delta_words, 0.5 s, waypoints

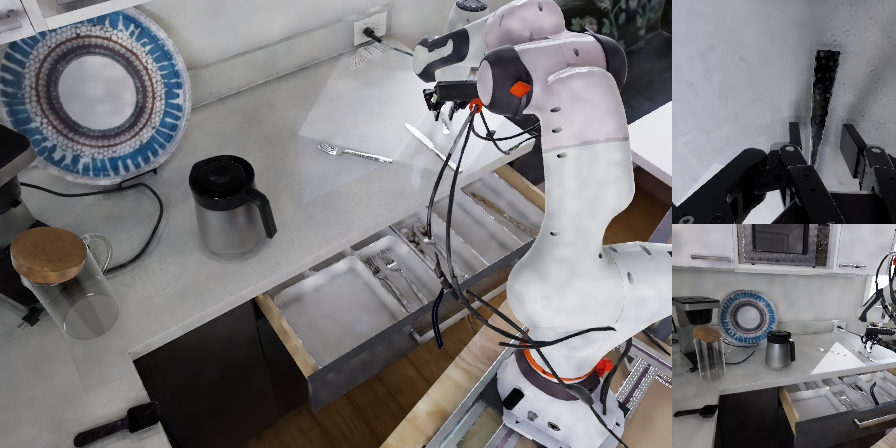R 294 918 1181, -1 99 13, -100 0 -6, 35. Camera 936, 0 76 65, 100 0 0

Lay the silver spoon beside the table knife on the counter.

R down 3 tipaway 0 close 4
